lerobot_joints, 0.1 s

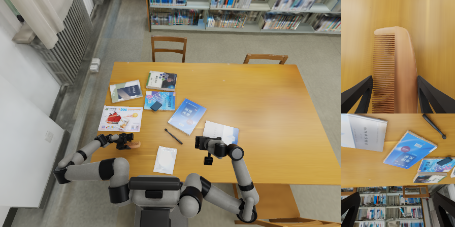R joints 47 77 109 -140 20 -67 -90, 283 -255 346, 57 0 -82, 3 100 2, 89. L joints -26 79 -49 -111 17 3 -51, 356 230 64, 1 -55 -84, -100 -7 4, 56. Camera -117 -45 1287, 52 -1 -85, 2 -100 2
{"right_j1.pos": 47.3, "right_j2.pos": 77.0, "right_j3.pos": 109.3, "right_j4.pos": -140.4, "right_j5.pos": 19.9, "right_j6.pos": -66.6, "right_j7.pos": -90.0, "right_grip.pos": 99, "left_j1.pos": -26.4, "left_j2.pos": 79.2, "left_j3.pos": -48.9, "left_j4.pos": -111.0, "left_j5.pos": 16.8, "left_j6.pos": 2.8, "left_j7.pos": -51.0, "left_grip.pos": 62}

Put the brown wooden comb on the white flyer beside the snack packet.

{"right_j1.pos": 47.3, "right_j2.pos": 77.0, "right_j3.pos": 109.3, "right_j4.pos": -140.4, "right_j5.pos": 19.9, "right_j6.pos": -66.6, "right_j7.pos": -90.0, "right_grip.pos": 99, "left_j1.pos": -26.4, "left_j2.pos": 78.7, "left_j3.pos": -47.8, "left_j4.pos": -109.1, "left_j5.pos": 19.4, "left_j6.pos": 4.8, "left_j7.pos": -48.8, "left_grip.pos": 56}
